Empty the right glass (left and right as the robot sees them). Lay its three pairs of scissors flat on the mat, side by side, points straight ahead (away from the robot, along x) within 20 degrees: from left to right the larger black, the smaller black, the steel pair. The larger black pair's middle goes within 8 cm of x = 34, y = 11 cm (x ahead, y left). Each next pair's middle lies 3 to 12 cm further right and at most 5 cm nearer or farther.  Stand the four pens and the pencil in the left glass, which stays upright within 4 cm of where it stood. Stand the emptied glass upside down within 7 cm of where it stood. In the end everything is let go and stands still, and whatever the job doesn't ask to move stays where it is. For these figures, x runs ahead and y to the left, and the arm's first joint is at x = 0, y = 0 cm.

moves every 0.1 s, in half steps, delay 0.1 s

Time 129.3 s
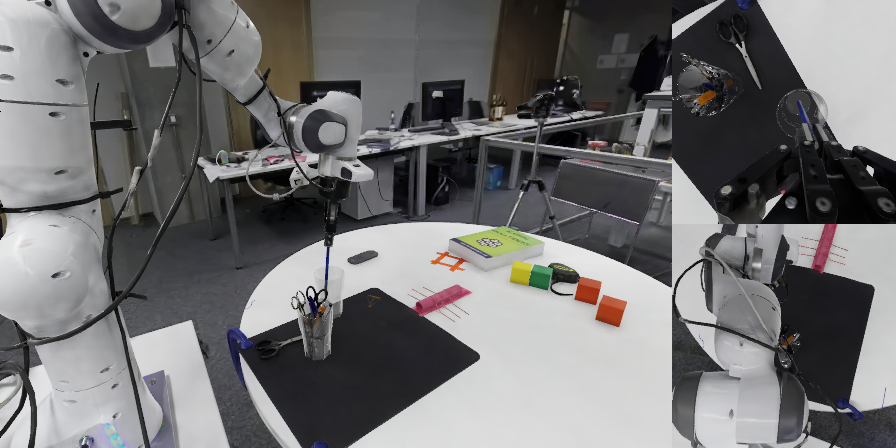C521 R491597460485599496498504600007e426476386

R502526506496502495493
R501526507496502495493
R501528507496502495493
R501530507496502495493
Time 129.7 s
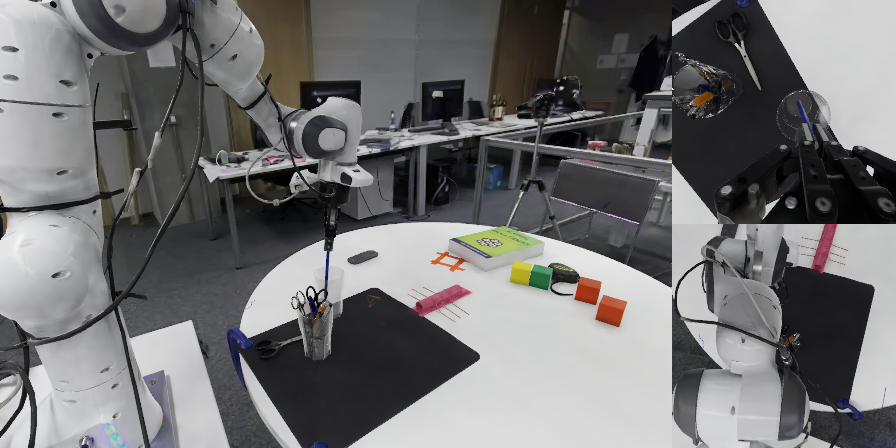C521 R490599459485599496498504600007e427477386

R501530507498502494493
R504524507498502494493
R502518506496502495493
R504512507496502495493
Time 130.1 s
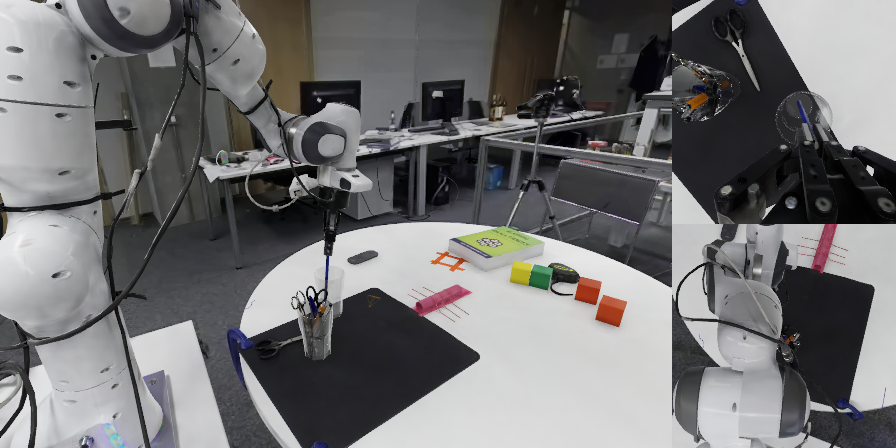C521 R490602459486599496498504600007e428477387

R504510507496502495493
R504510507496502495493
R504510507
R502508509
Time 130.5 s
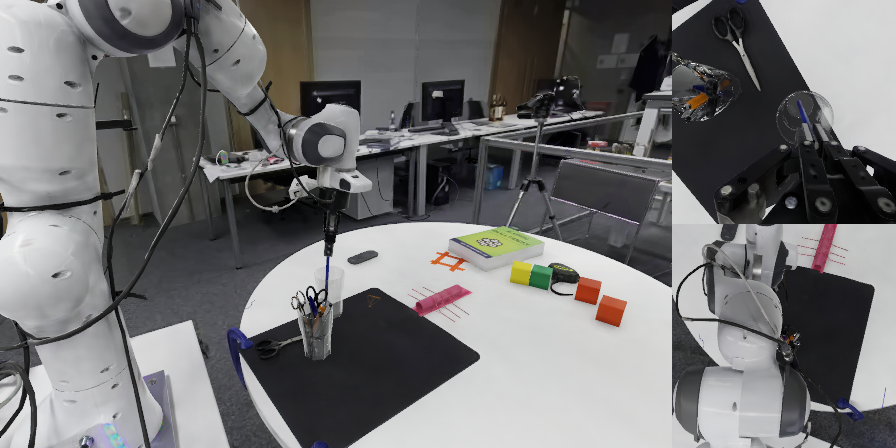C521 R490602459487599495498505600007e428477387

R501506507
R502502506
R504500505
R504498502
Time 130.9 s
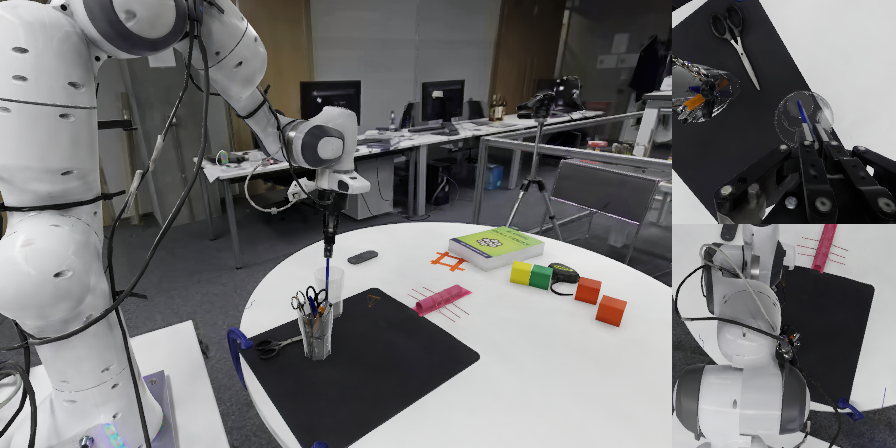C521 R490604460488599494499506600007e429478388

R503496503
hold
hold
hold
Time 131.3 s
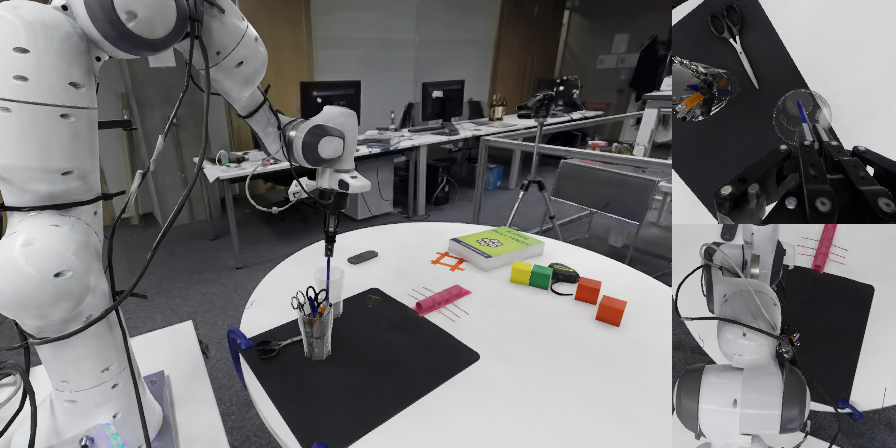C521 R491603461488599494499506600007e429478388

hold
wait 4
R500500497501500502517
R499500498501500502517
R499500498501500502516
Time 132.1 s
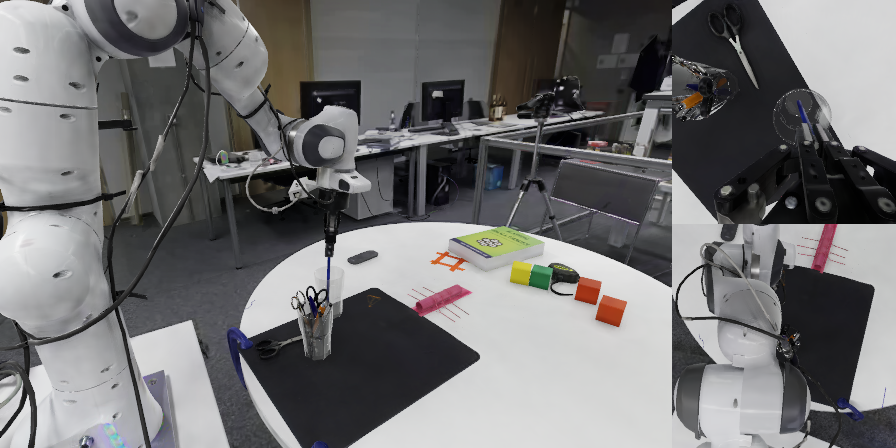C521 R491603460488599494499506600016e429478388

R497500500500500500507
hold
hold
hold
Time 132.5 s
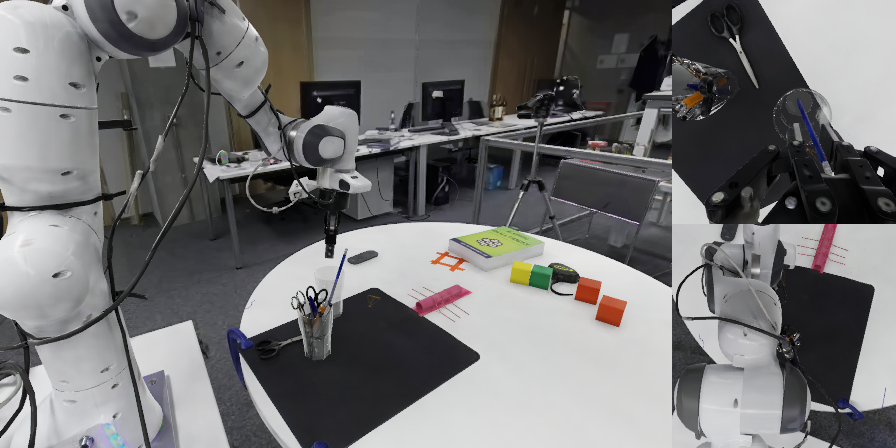C521 R491603460488599494499505600024e429478388

hold
hold
hold
hold
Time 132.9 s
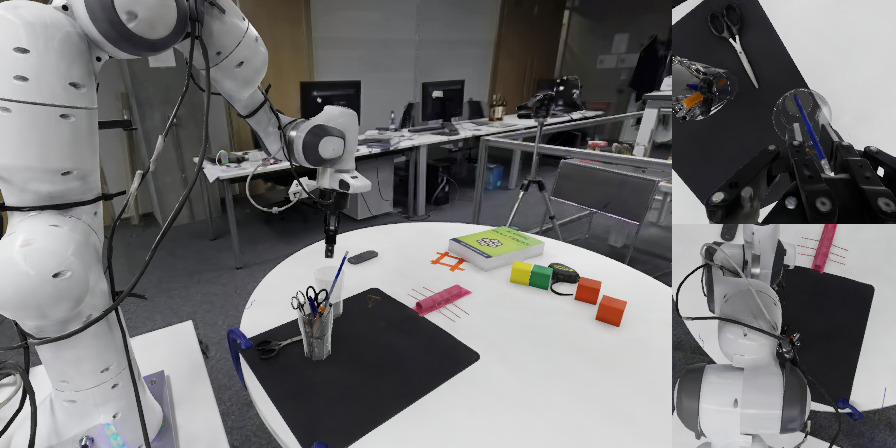C521 R491603460488599494499506600024e429477387

R503470500
R504440502
R509444477494506511500
R511456448487512522500
R515476426484516530500
R522492418481520533500
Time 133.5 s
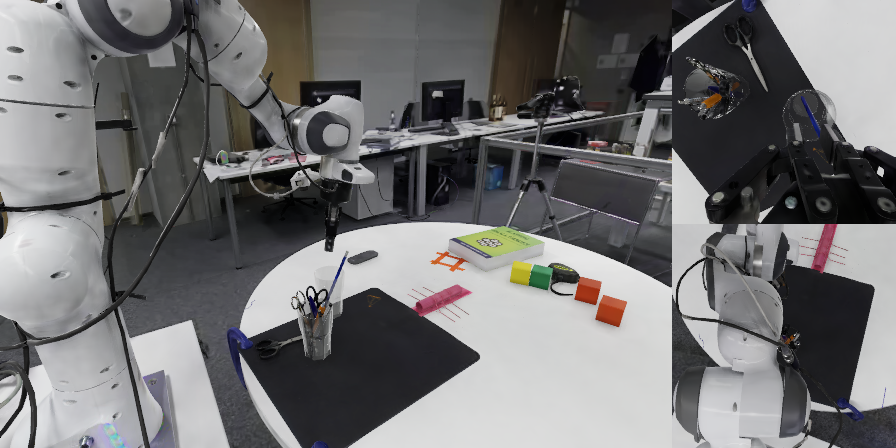C521 R491597455480597489503512599024e429477387

R521504421480520535500
R521510426482518537500
R517510456489512528500
R517510462490512525500
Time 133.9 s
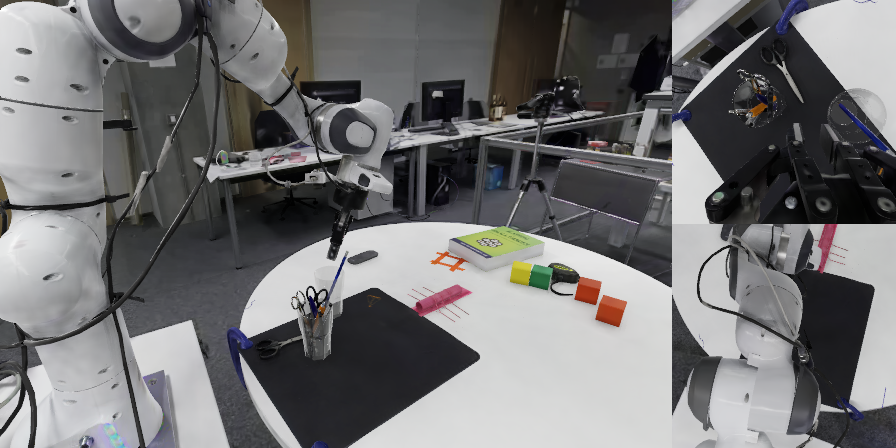C521 R493597441464591481510524597024e435480386

R512508465491510523500
R511506464490510522500
R508512472492510518500
R504516480495508512500
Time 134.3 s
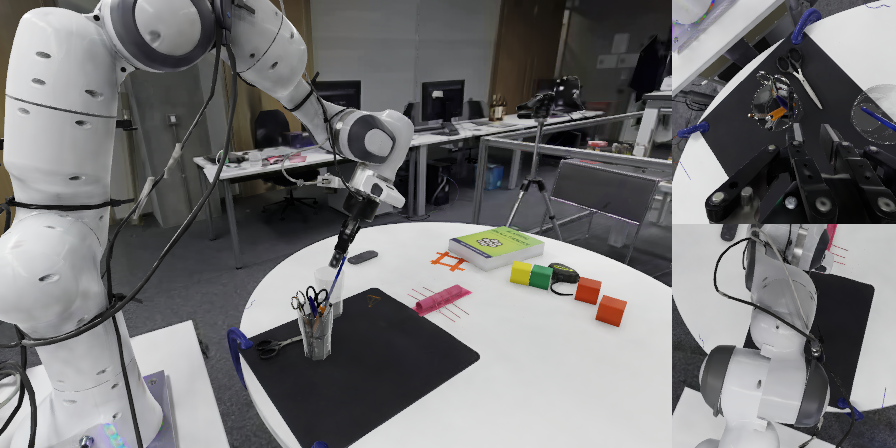C521 R494598436455587478511530595024e440482387

R500516487498506510500
R498514491498504507500
R498510491498504507500
R499510490500504506500
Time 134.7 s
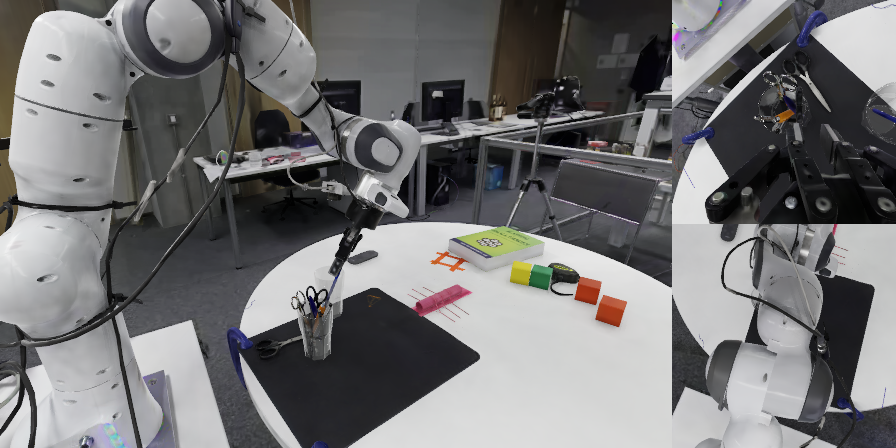C521 R493601433451584477512532594024e443484387

R498512489500504506500
R498510489498504504500
R498508491
R499504496
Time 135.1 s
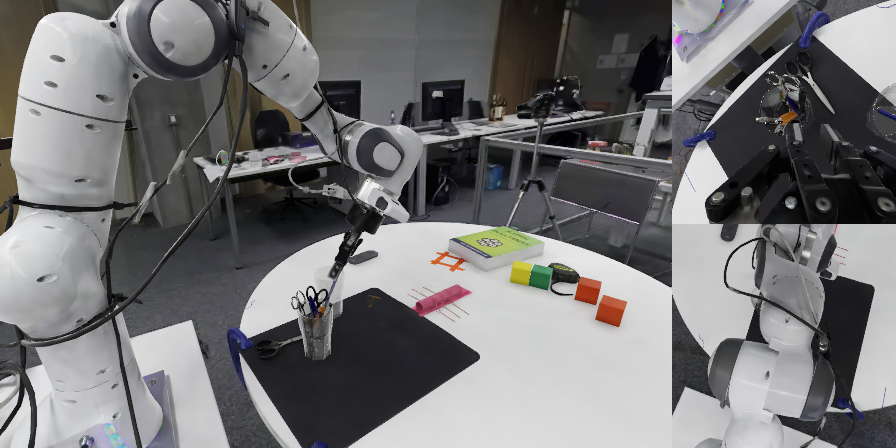C521 R493603432449583477512533593024e444485387

hold
hold
hold
hold
hold
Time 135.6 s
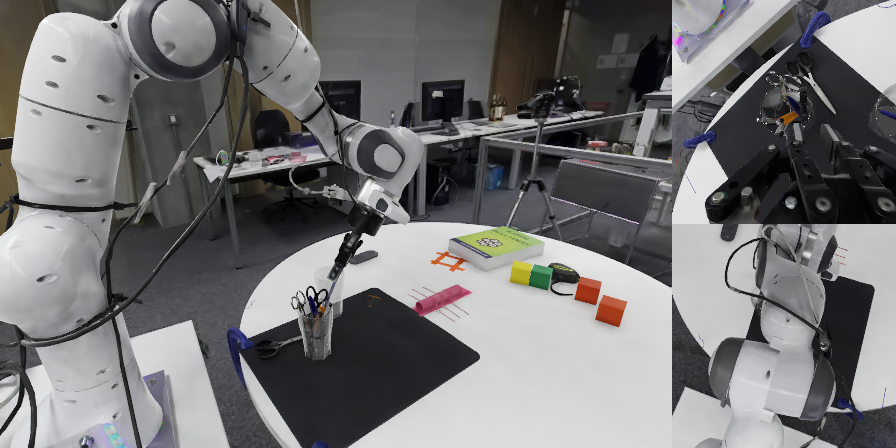C521 R493603431448583477512534593024e444485387

hold
hold
hold
hold
hold
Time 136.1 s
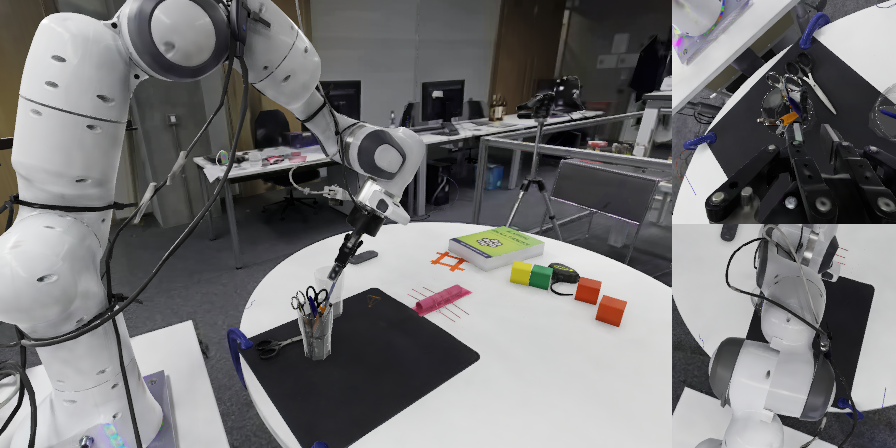C521 R493603431448582477513534593024e444485387

hold
hold
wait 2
R492514494505500503500
R481530487511498506500
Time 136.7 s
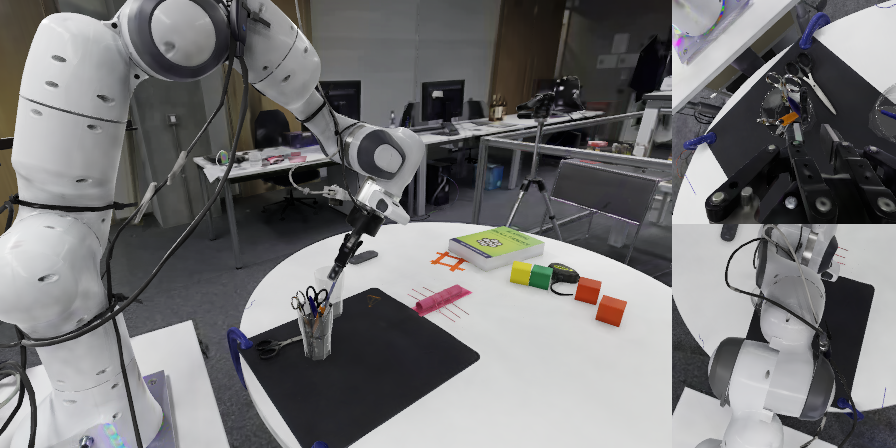C521 R493603431448582478513534593024e444485388

R473542484511498506500
R470552484508498503500
R477548488507498499500
R482540492506498498500
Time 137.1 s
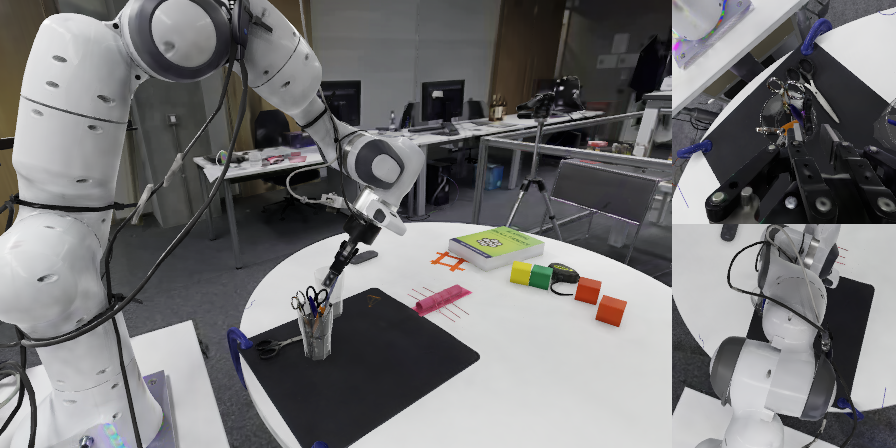C521 R488608429445581479512533594024e445485387

R489528494506498498500
R495520497507498496500
R499514498507498496491
R499512498507498496491
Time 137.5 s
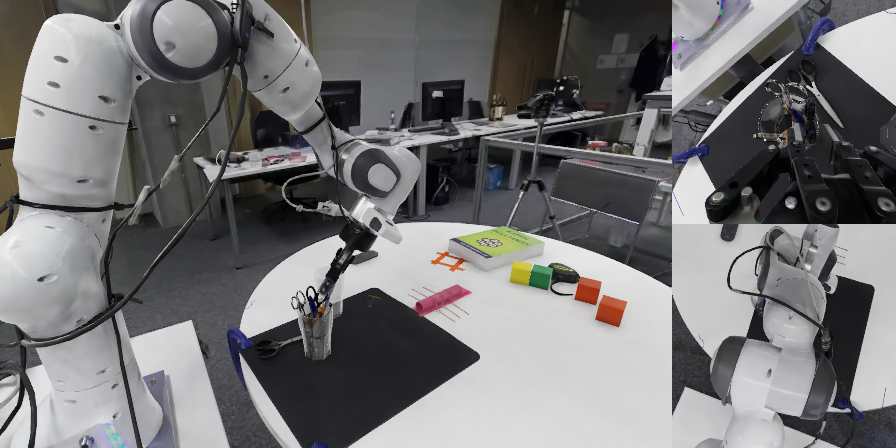C521 R487610429444580479512532594021e445486387

R499510498505498496494
R500510497505498496500
R500508497
R500502497
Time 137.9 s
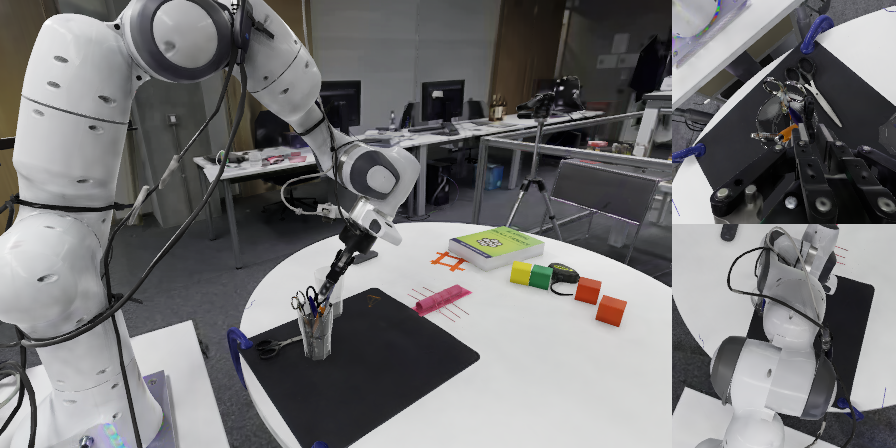C521 R487612429445581480511531594014e445486387

R499498498
R497496500
R497494500
R498494501
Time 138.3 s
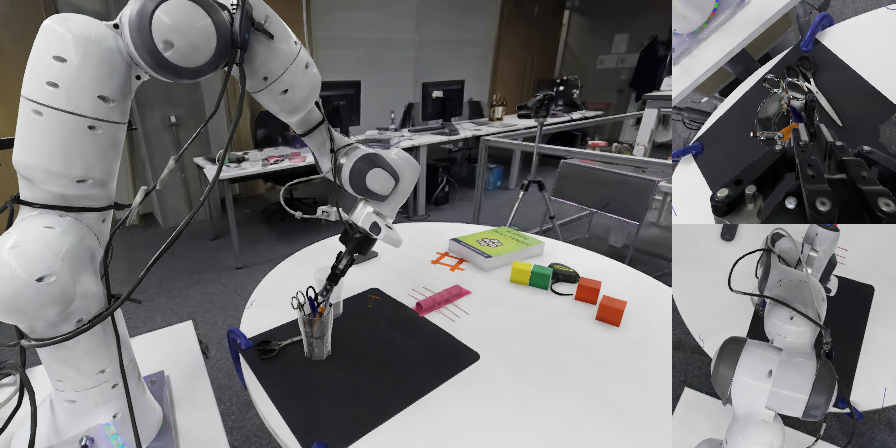C521 R487612429446582481511530595014e445485387

R498496501500500500485
R500498500500500500485
R499502498500500500488
R499502498500500500492
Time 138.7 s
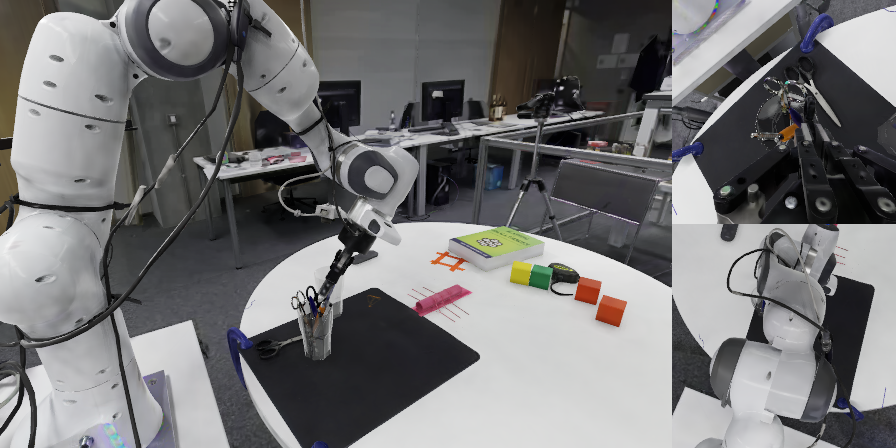C521 R487612429446582481511530595008e444485387

R500502500500500500492
R500502500500500500492
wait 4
R500480500
R500460503
R502422511
R502388517
R501358520
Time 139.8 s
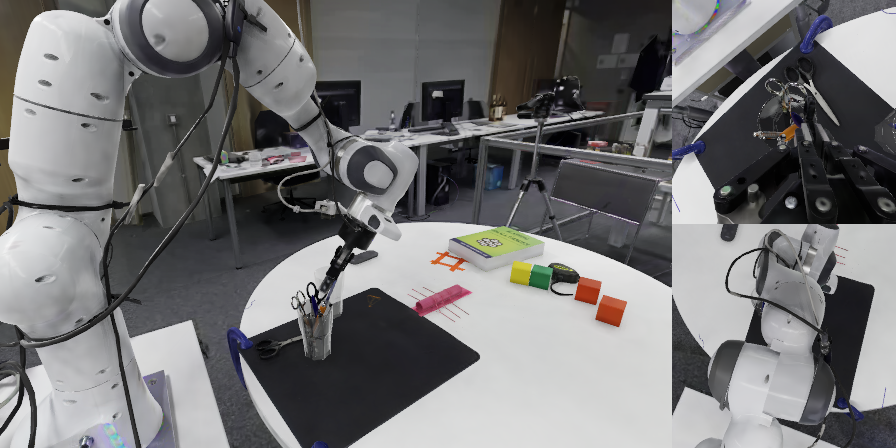C521 R487606430447583481511529595008e441483386

R503342521
R502334517
R501332510
R500378506497504503492
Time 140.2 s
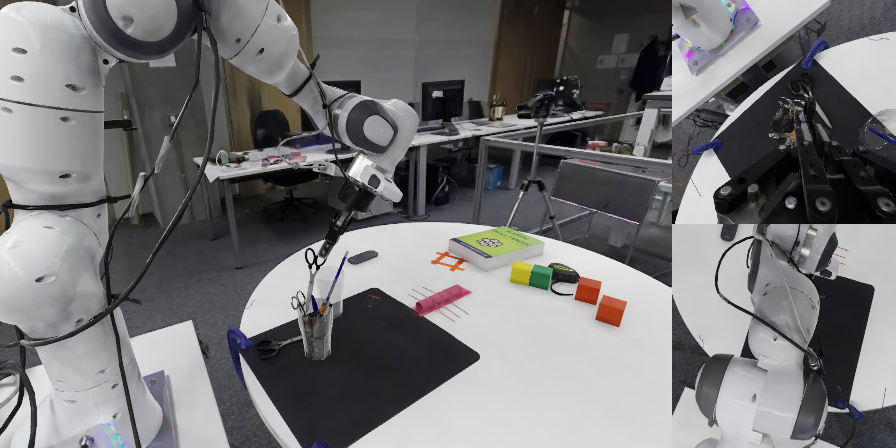C521 R488583432447583481510528595008e434479383

R500426506495504504492
R500468503497504505492
R500490503495504507492
R501494504495506507492
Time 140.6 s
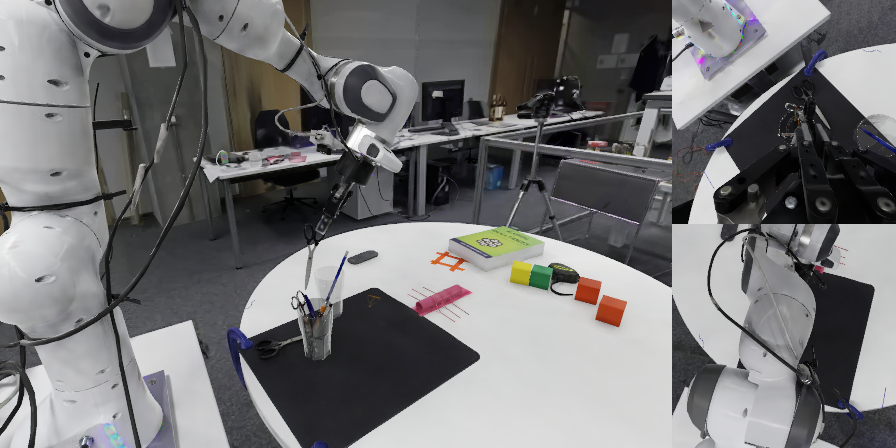C521 R488575432449584481510527596008e430477382

R501494504495504507492
R502492506497504505492
R505494506
R505496506
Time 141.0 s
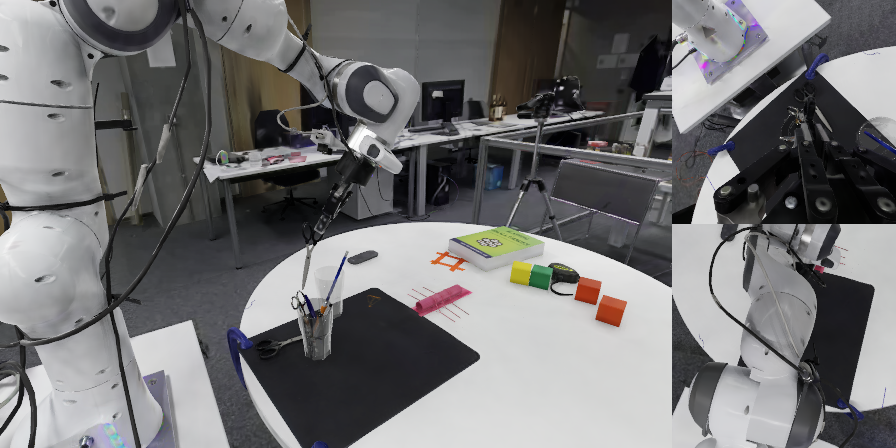C521 R487575432446582481511529595008e432477382

R503498503
R501498502
hold
hold
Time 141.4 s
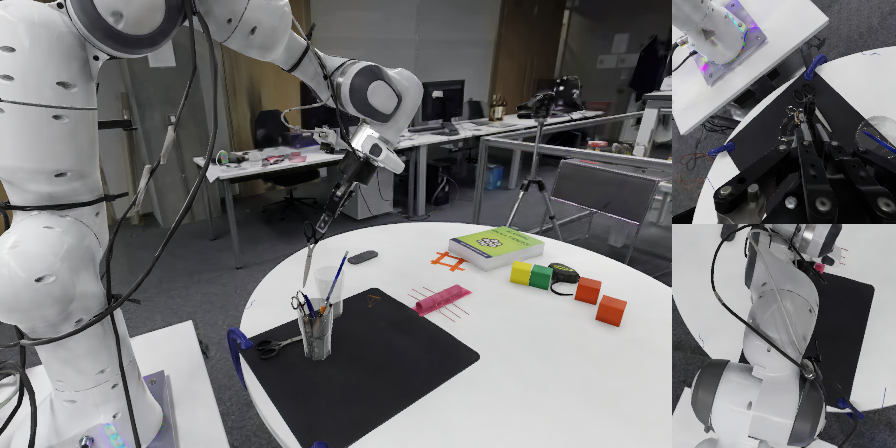C521 R488574433445582481511530595008e432477382

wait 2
R499500480509492489492
R500498463519482479492
R500498445528474468492
R497496429533470461492
R490496418533468458492
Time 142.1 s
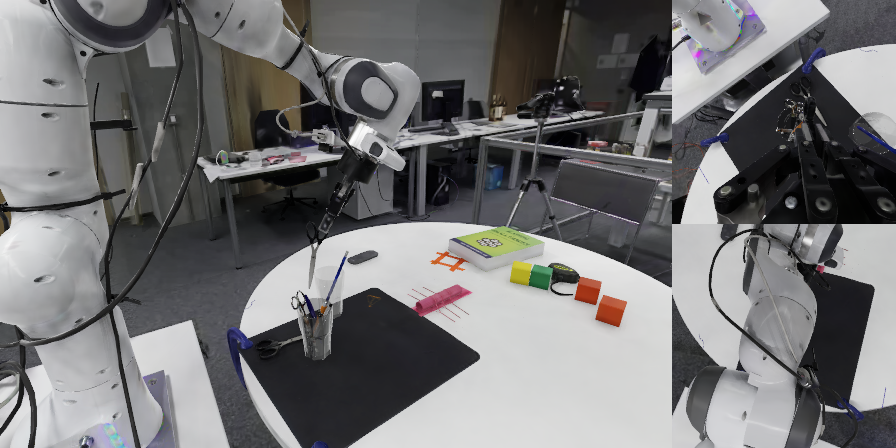C521 R490574431452586485507521597008e427475380

R488496415534466457492
R485502415534464457492
R483506419534464457492
R483512425534466460492
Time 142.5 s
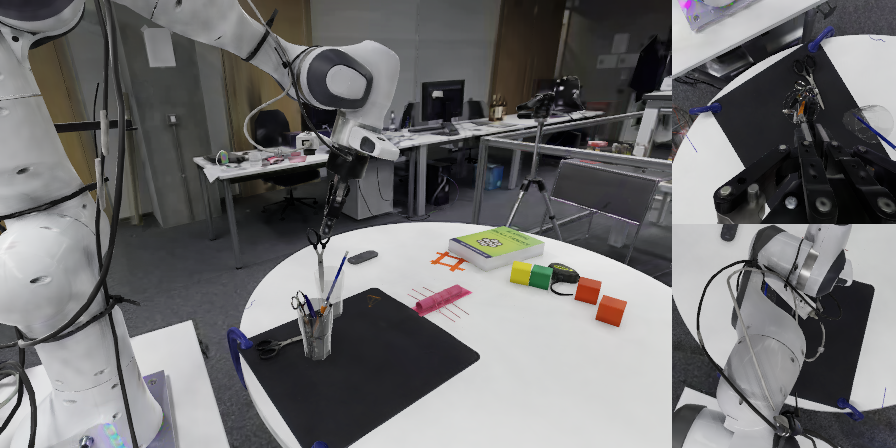C521 R491572420471596495494504600008e408470372

R484516429534468460492
R485524434531470463492
R486532438530470464492
R487544445524474466492
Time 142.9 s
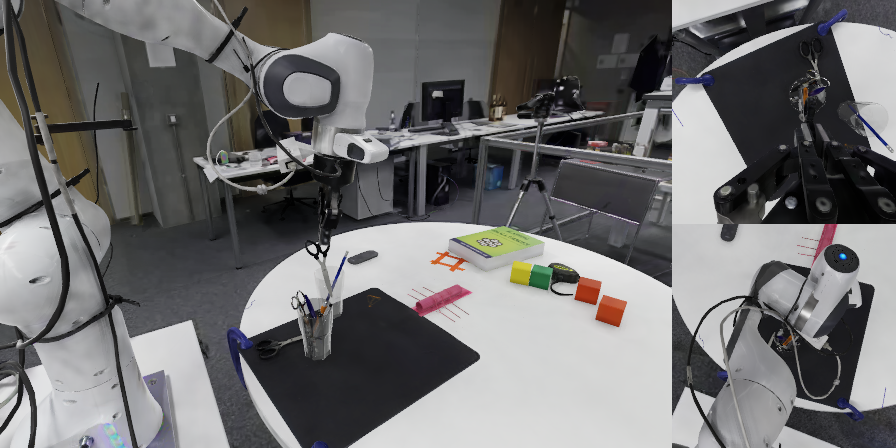C521 R490574411486599508481490598008e394470365

R489554451522476468492
R490572461517478474492
R491586468514480477492
R490596479508486482492
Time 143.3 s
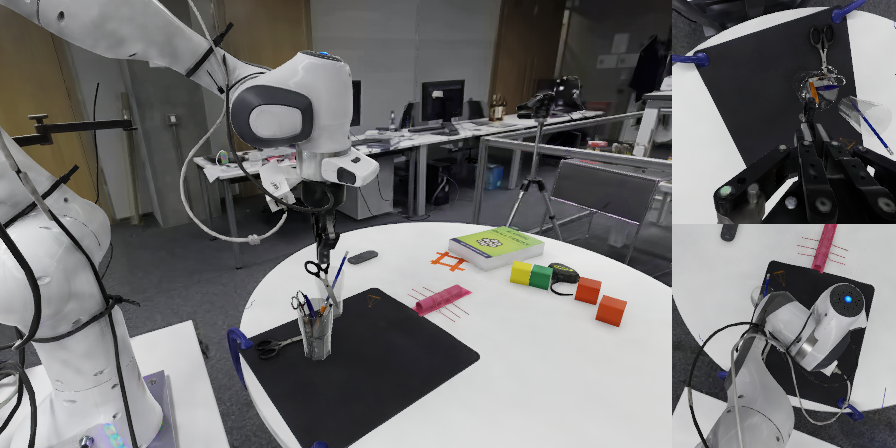C521 R490582405496599516472483595008e388471362

R492602488505488488492
R495594494502490490492
R499598496502490493492
R502602496502492493492
